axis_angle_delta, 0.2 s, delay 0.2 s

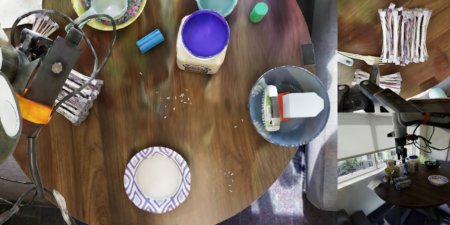R 701 192 213, 2 0 -100, -89 46 -2, 88. Camera 614 -64 852, 5 3 -100, 0 -100 -3

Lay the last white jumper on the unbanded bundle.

done
